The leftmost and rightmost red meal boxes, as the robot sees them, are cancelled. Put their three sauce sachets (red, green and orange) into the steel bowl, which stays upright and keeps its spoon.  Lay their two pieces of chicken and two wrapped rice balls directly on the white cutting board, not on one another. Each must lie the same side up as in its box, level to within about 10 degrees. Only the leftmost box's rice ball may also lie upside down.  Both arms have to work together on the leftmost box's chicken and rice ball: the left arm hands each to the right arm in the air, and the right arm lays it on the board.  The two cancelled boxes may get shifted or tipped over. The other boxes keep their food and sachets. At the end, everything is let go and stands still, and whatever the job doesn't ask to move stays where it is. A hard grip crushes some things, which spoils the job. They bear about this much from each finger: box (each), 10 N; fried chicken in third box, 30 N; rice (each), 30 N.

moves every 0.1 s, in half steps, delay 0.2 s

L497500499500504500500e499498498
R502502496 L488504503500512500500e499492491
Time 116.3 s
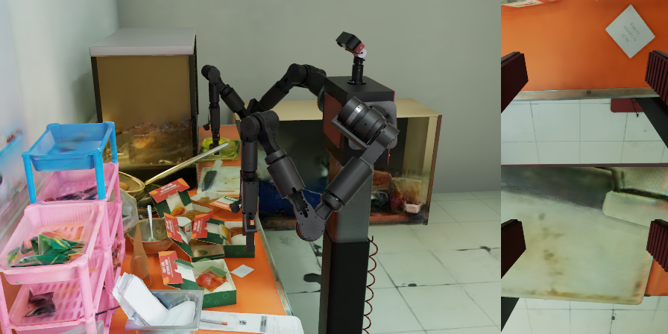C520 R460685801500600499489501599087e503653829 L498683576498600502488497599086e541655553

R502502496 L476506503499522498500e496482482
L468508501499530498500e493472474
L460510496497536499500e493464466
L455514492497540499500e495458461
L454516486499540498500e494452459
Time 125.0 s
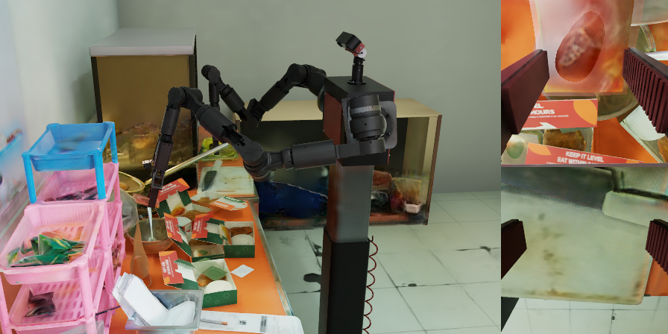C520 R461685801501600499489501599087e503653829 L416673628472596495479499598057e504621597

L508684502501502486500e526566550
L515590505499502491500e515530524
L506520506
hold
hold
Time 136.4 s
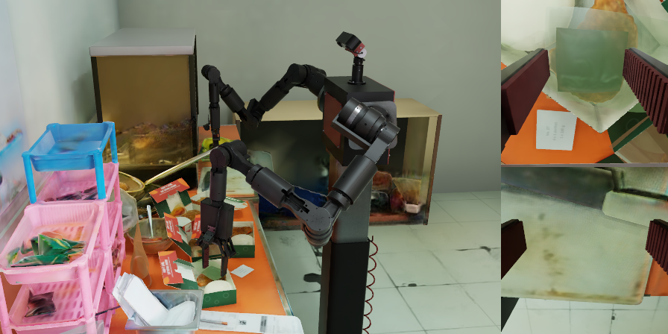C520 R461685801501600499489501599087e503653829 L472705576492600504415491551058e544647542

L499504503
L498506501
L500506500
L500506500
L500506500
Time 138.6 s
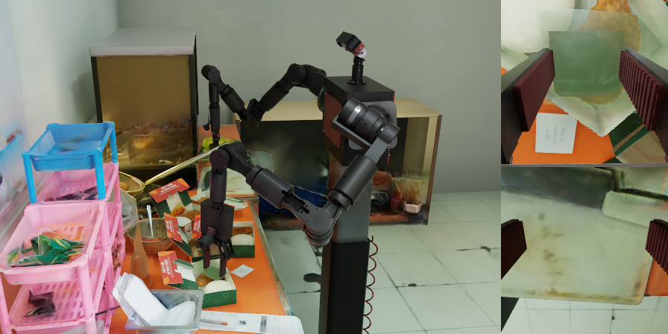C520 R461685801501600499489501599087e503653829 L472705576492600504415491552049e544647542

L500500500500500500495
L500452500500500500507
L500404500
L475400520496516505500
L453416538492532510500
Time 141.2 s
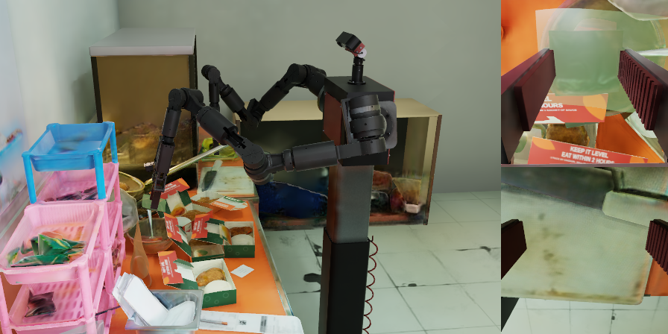C520 R461685801501600499489501599087e503653829 L418671628473596496479498598049e503619592

hold
hold
hold
L493508500e501506506
L478532502506498501500e504522521
L469568503507498500500e511542538
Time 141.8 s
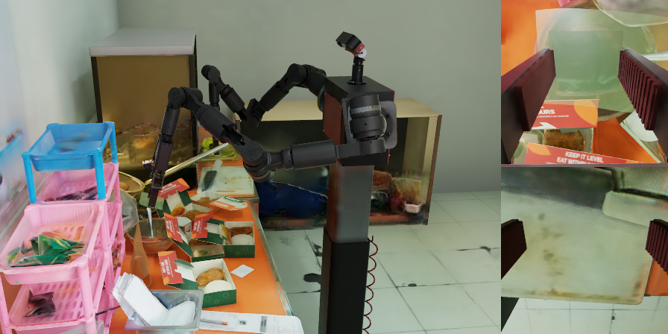C520 R461685801501600499489501599087e503653829 L417671628472596494479499598049e503620596

L478610499504498495500e516552553
L501638502500498488500e521554557
L520636506499502487500e523546552
L523594507498504489500e517532534
L513542506e507512515
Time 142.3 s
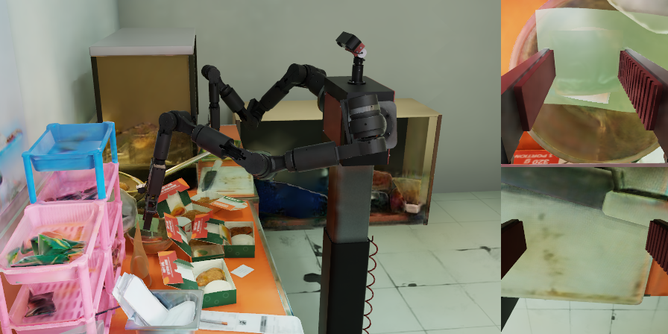C520 R461685801501600499489501599087e503653829 L413698627477597496478499598049e506629605

L502508503
hold
hold
hold
L500500500500500500520
L500500500500500500520
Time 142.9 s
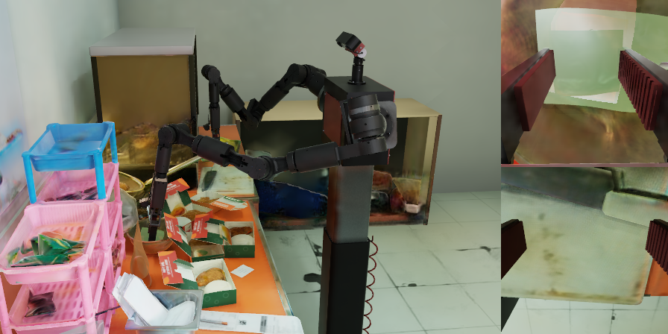C520 R461685801501600499489501599087e503653829 L415703628480598496479499598049e508632609

L500500500500500500515
hold
hold
hold
hold
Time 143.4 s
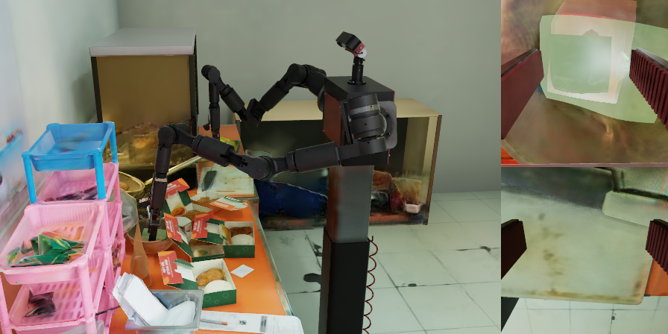C520 R461685801501600499489501599087e503653829 L415703628480598496479499598067e507631609

L500462500
L500424500
L498408501
L497408499
L518416480503496493500
L537422461503490486500
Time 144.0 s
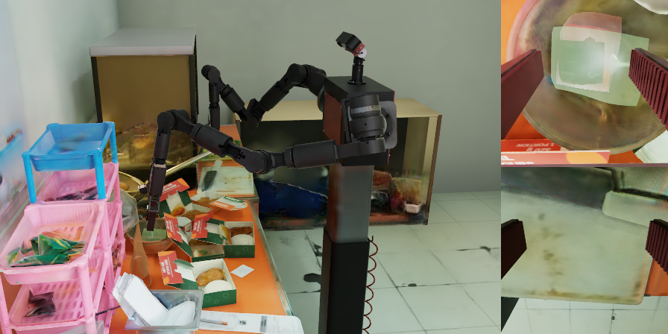C520 R461685801501600499489501599087e503653829 L415685627480598496479499598067e504624608

L543422452504490483500
L545422451506490482500
L543422452506490482500
L543422452506490482500
L524454474504494491500
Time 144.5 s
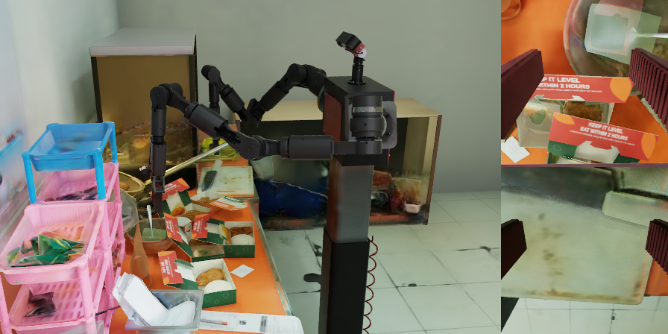C520 R461685801501600499489501599087e503653829 L426667616494600499471500596067e501613605

L505484492
hold
hold
L500504496e501506494
L498512482504496502500e502518477
L499522463505492504500e505536455
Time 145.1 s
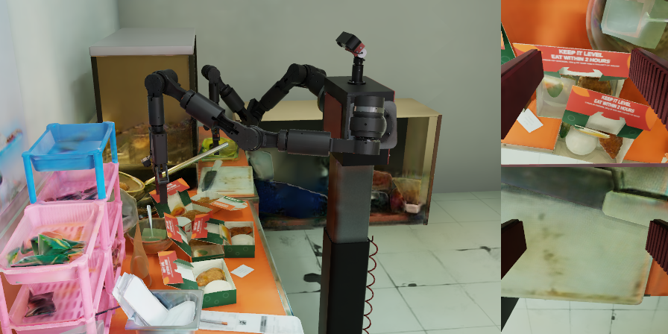C520 R461685801501600499489501599087e503653829 L430661612499600501468498595067e500610598

L502532442506490506500e511548434
L510538428507490507500e518558416
L521542419506490506500e529562402
L535546415502494503500e539558396
L551548415499498503500e550558391
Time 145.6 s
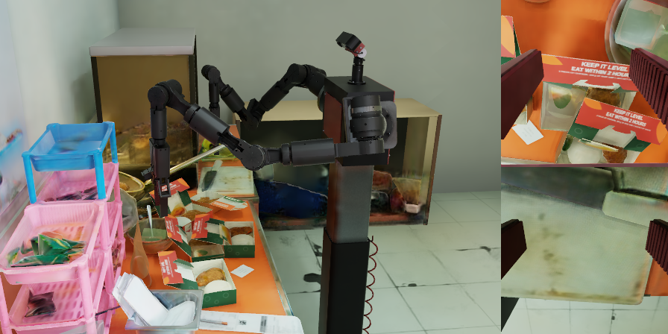C520 R461685801501600499489501599087e503653829 L431669599494600507461491592067e504620584

L568550420497500502500e561552389
L583548432494504499500e566540394
L594548442491508494500e565528403
L595546453492510491500e563518419
L588538464492510491500e555510433
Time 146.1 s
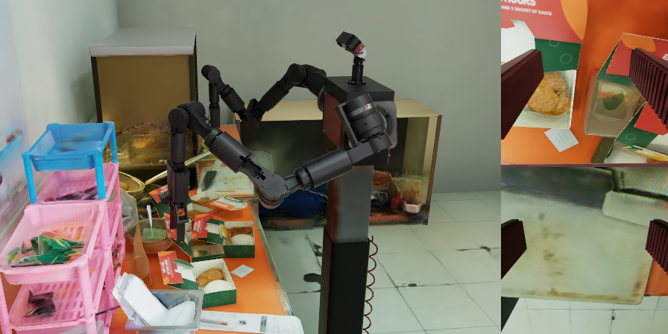C520 R461685801501600499489501599087e503653829 L449680582494600505463493593067e517631559

L571528475493508493500e542504450
L544518484497504495500e525502473
L518508491e510500489
L503502498
hold
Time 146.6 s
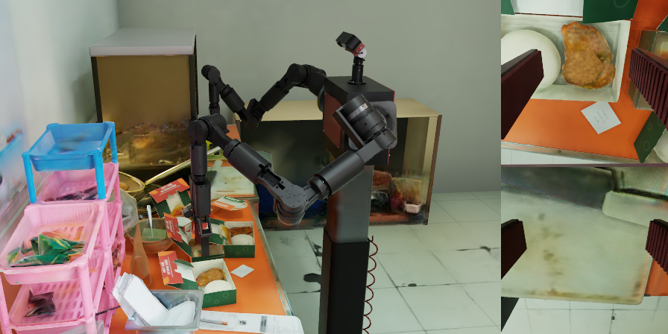C520 R461685801501600499489501599087e503653829 L464687576499600501468499595067e527633546

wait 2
L494528499e506502494
L488580496e521506485
L492592491499498498500e523508484
L499550491e511504491
L502512496
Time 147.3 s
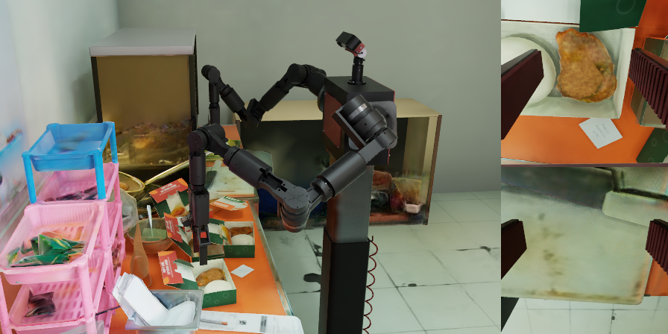C520 R461685801501600499489501599087e503653829 L463700575500600500467500594067e530634545

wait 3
L500502500
L498504501
L498504501
L501506502
L501506502
L499504503
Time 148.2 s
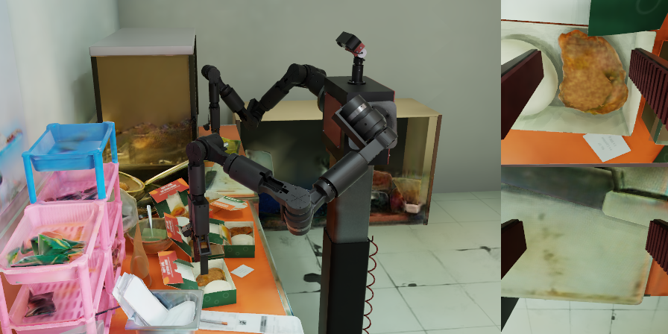C520 R461685801501600499489501599087e503653829 L462701575500600500467500594067e531634544

L501506502
L501506502
L500506500
L498504501
L499504503
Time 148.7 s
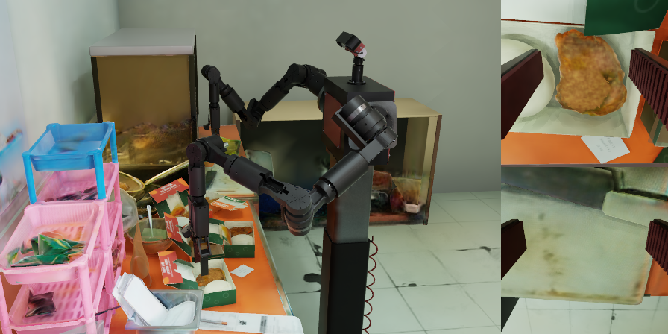C520 R461685801501600499489501599087e503653829 L462702576500600501467499594067e531635544

hold
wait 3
L500502500
L499504498
L499506498
L499506498
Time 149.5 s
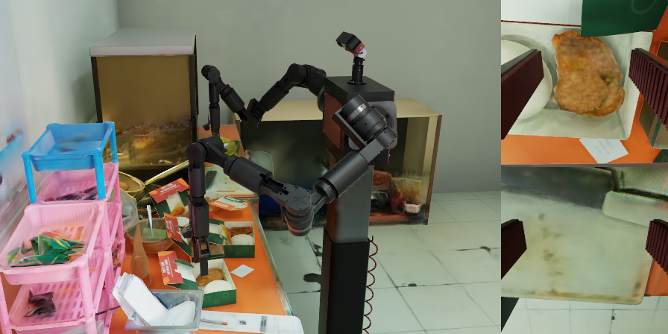C520 R461685801501600499489501599087e503653829 L462703576499600501467499594067e531635544

L499504498
L499504498
L499504498
L499506498
L497506499
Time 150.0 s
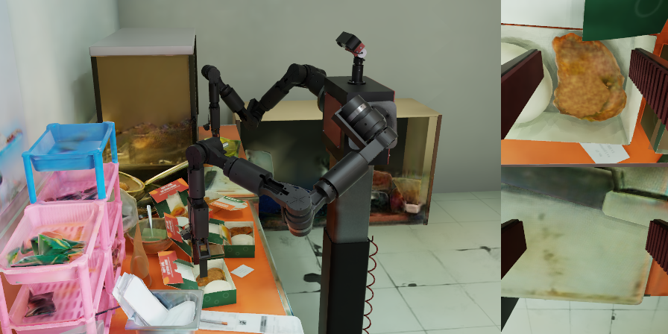C520 R461685801501600499489501599087e503653829 L462704576499600501467499594067e531635544

L500504500
L500504500
L499504498
L499504498
L500506500
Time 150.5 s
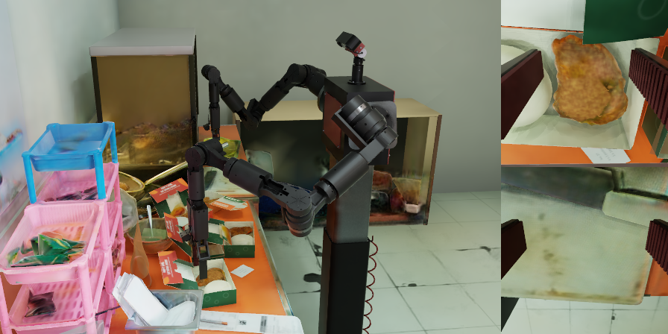C520 R461685801501600499489501599087e503653829 L461705576499600501467499594067e531636544

L500506500
L500504500
L500504500
L500506500
L500506500
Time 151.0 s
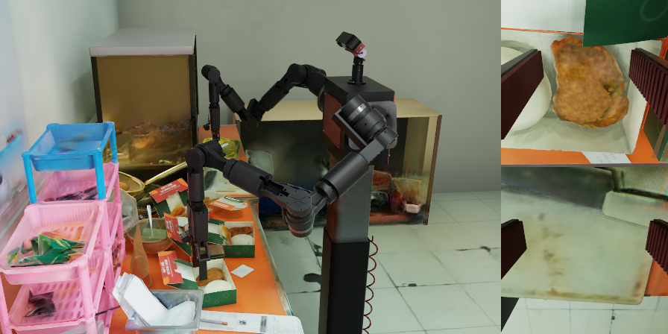C520 R461685801501600499489501599087e503653829 L461706576499600501467499594067e532636545

L500506500
L500506500
L500504500
L500504500
L500506500
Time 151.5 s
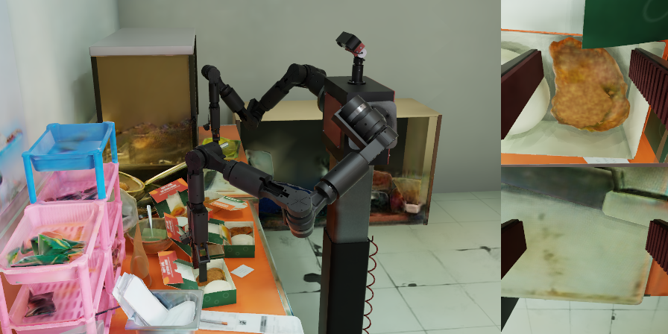C520 R461685801501600499489501599087e503653829 L461707576499600501467499594067e532637545

L502506499
L502504499
L500504500
L500506500
L500506500
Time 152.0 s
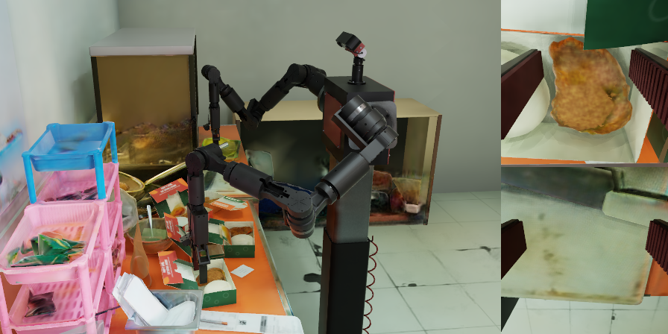C520 R461685801501600499489501599087e503653829 L461708576499600501467499594067e532637545

L500506500
L500504500
L500504500
L500506500
L500506500
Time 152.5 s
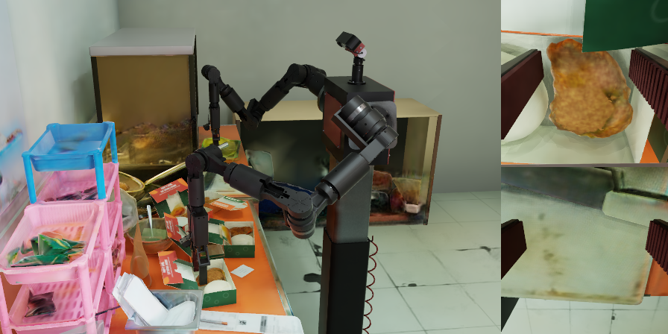C520 R461685801501600499489501599087e503653829 L461710576499600501467499594067e532637545

L500504500
L500504500
L500506500
L500506500
L500506500
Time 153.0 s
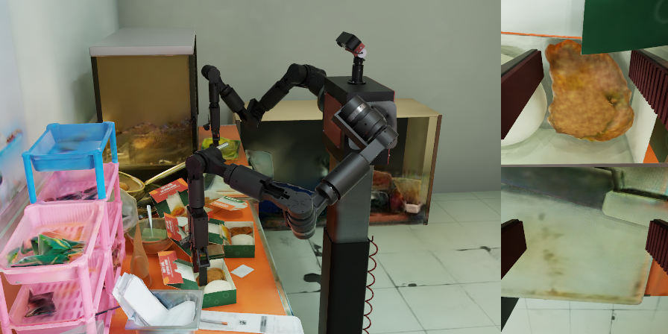C520 R461685801501600499489501599087e503653829 L461711576499600501467499594067e533638545

L500506500
L500504500
L502504499
L500506500
L500506500
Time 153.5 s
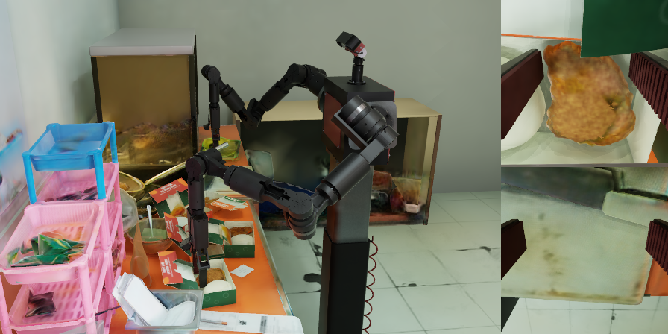C520 R461685801501600499489501599087e503653829 L461712576500600501467499594067e533638545

L500504500
hold
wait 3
L500502500501500502495
L500500500501500502495
L502500499500500500494
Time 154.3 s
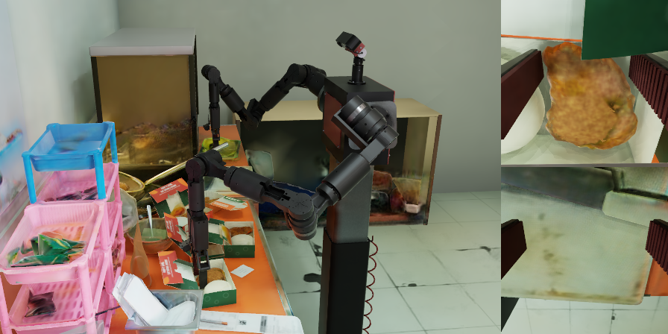C520 R461685801501600499489501599087e503653829 L461714576499600501467499594066e533638545

L500500500500500500494
L500500500500500500495
L500500500500500500494
L500500500500500500494
L500500500500500500495
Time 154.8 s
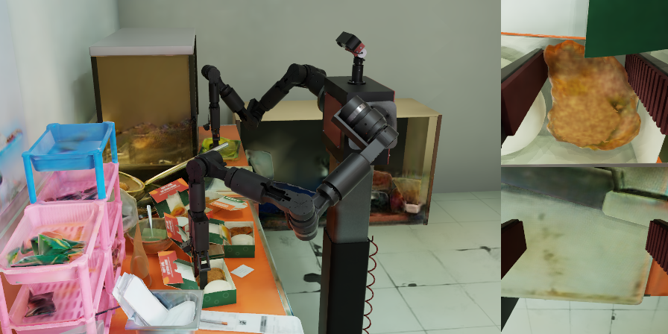C520 R461685801501600499489501599087e503653829 L462714576499600501467499594060e533639545

L500500500500500500507
L500468500
L500434500
L497422499
L497422499
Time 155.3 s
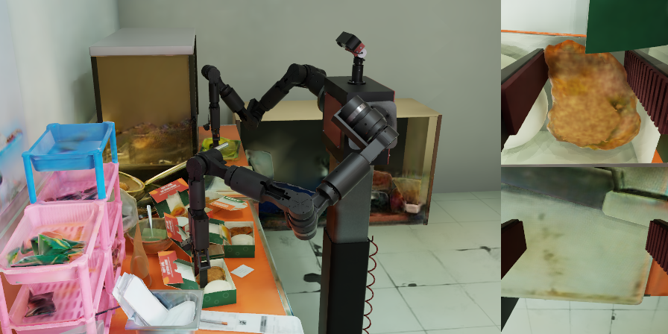C520 R461685801501600499489501599087e503653829 L462708575500600500467500594059e532637545

L499420524500484500500
L499418548501468502500
L500418557501466502500
L500418557500466500500
L499418559500466500500
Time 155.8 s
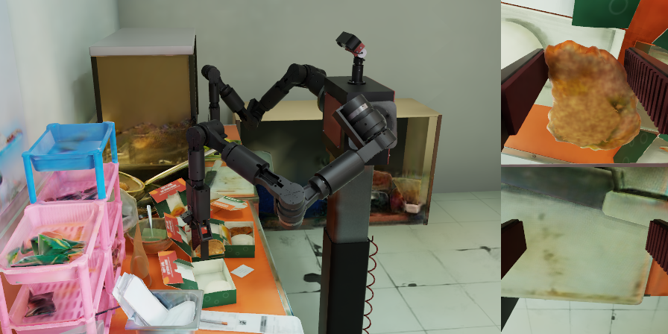C520 R461685801501600499489501599087e503653829 L462687582499600500448500585059e525631549

L500418561501466502500
L499452536501482502500
L498486513
hold
hold
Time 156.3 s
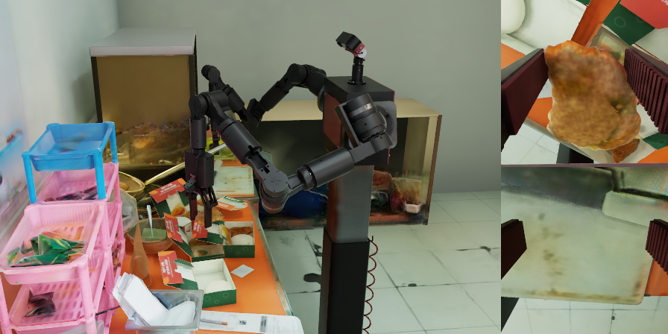C520 R461685801501600499489501599087e503653829 L462672593498600500430498572059e515626559

hold
L496496521e491496515
L485488582505498497500e467486553
L476472658510498494500e442468604
L477450718509498492500e430444649
L490428751506498494500e434418679
L509408755499498498500e456396692
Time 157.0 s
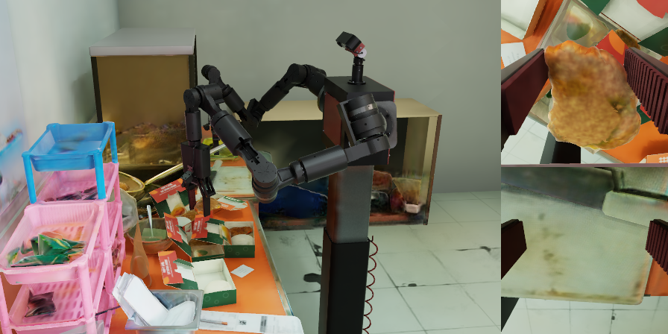C520 R461685801501600499489501599087e503653829 L459667621503600505427499569059e508619576

L527398735495496503500e483384689
L543404699491496508500e509392666
L542422648492496510500e522410630
L529452588494498509500e521444579
L511478533e510476531
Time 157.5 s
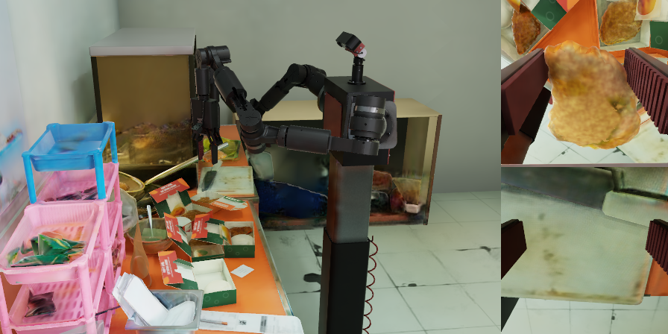C520 R461685801501600499489501599087e503653829 L465645676500600502424499565059e502597615

L501494506
L500500500
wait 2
R496492493499498503500e496494500
R483470473498492508500e480478503
R469440446495484515500e463454501
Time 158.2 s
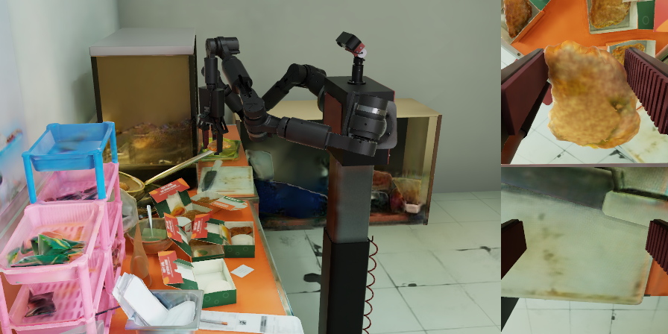C520 R460684799499600498488502599087e500649830 L466642680498600501423498564059e504591623

R466414427494476520500e451434504
R474396415493472523500e444414509
R491388414495470522500e445400510
R513390422495470519500e450390514
R533398435497472514500e459386518
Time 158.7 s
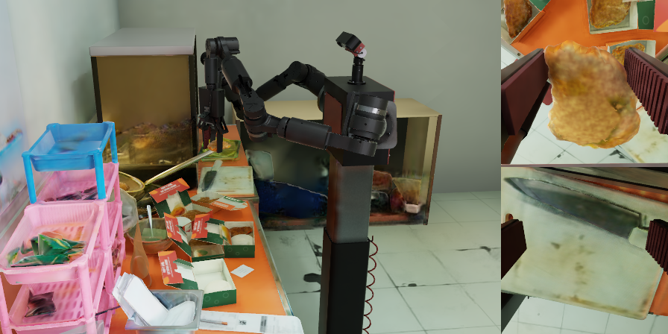C520 R455663781485598491469504595087e492634831 L466642680498600501423498564059e504591623

R545410456501476509500e470388521
R554428474502482503500e482398520
R553444486501486502500e492414521
R546462498503490501500e497436518
R529478501e499462510
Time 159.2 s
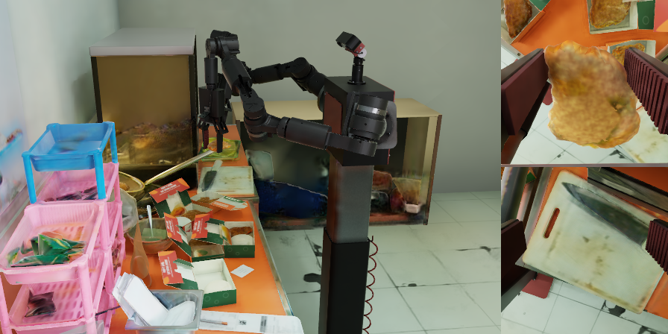C520 R466642769480597487452503588087e484610835 L466642680498600501423498564059e504591623

R510490501e500484504
hold
hold
hold
hold
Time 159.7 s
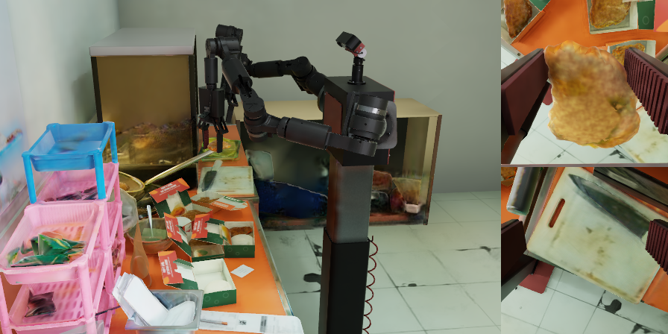C520 R470639769480597487451501587087e483604834 L466642680498600501423498564059e504591623

R497502480497498499500e496504490
R491502425490494504500e486510459
R488498359483486511500e478514419
R495488306478478518500e475510386
R513478273477472524500e479500363
R530466270479470527500e488486355
R546462288483470529500e499476362
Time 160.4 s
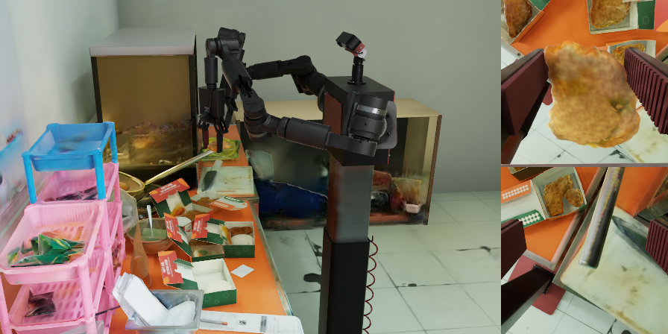C520 R468638731472591470439507579087e480604817 L466642680498600501423498564059e504591623

R550464330488474526500e506474388
R539476396492482517500e508482429
R520490460497492507500e504494472
R505498492
hold
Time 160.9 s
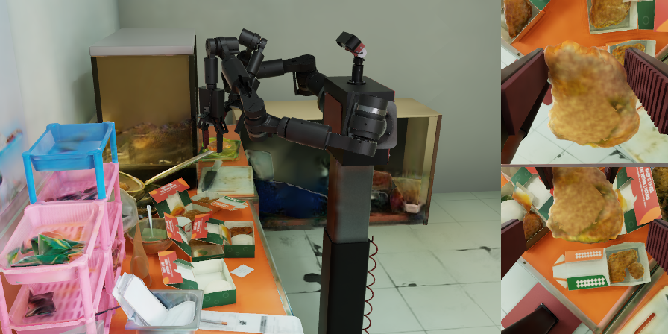C520 R477630696463582455424502565087e480601793 L466642680498600501423498564059e504591623

hold
hold
R490522487500494500500e500526504
R468564471500486500500e506572513
R464576473499488498500e509582515
R484544489e506544510
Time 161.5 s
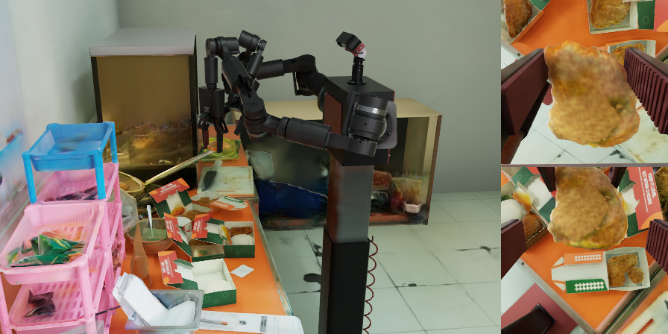C520 R473635692465581453420500561087e480604793 L466642680498600501423498564059e504591623

R497514499
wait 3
R499502498
hold
R499504498
R499506498
R499506498
R498506497e497488507
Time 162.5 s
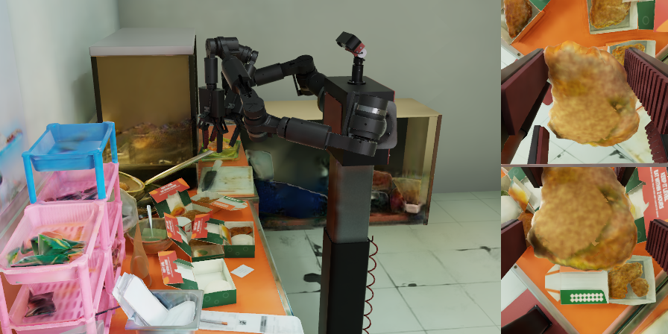C520 R471642691467581452420502559087e481612795 L466642680498600501423498564059e504591623

R498504497e497486507
R496504500
R497504499
R499504498
hold
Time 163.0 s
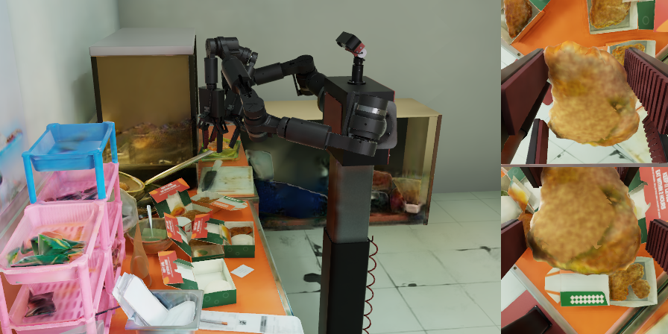C520 R471643690467581452419502559087e481611795 L466642680498600501423498564059e504591623

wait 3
R500500500500500500495
R500500500500500500495
R500500500500500500495
R500502500500500500493
R498500501500500500493
R500500500500500500493
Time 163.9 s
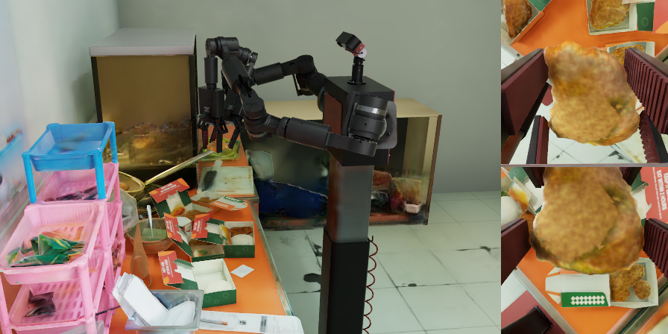C520 R471643690467581452419502559081e481611795 L466642680498600501423498564059e504591623

R500500500500500500493
R500500500500500500493
R500500500500500500493
R500500500500500500506
hold
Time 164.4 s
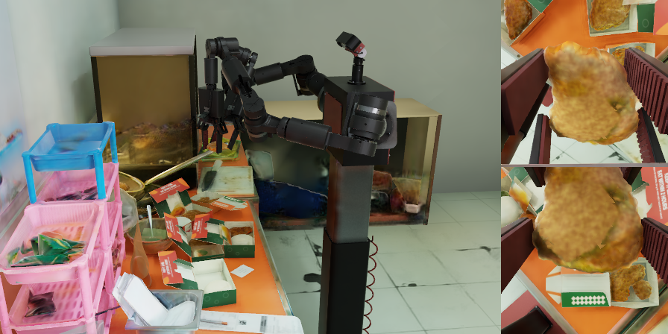C520 R471643689467581452419502559076e481611795 L466642680498600500423498564059e504591623

hold
hold
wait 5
L500500500502500499528
L500500500502500499528
L500500500500500500521
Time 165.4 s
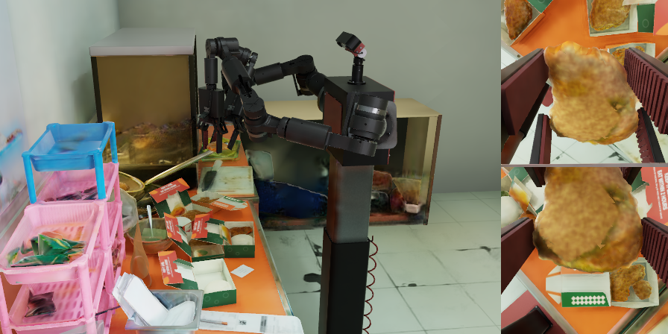C520 R471643690467581452419502559076e481611795 L466642680498600500423498564065e504591623

L500500500500500500506
hold
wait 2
L488460484
L474420469
L481442481
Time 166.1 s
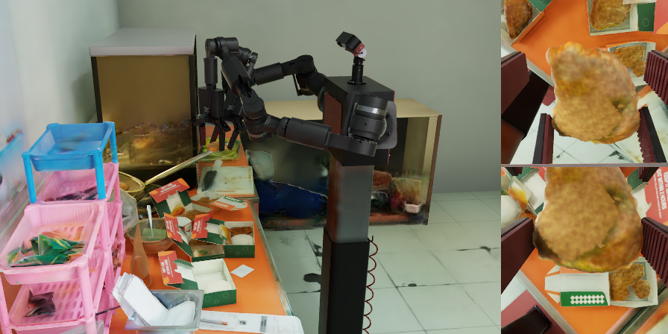C520 R471643690467581452419502559076e481611795 L466640679499600500424499565085e504590623

L495482496
hold
hold
R499500506504498502500e499492503
R492500526510492505500e494476518
R486500553518484510500e490456541
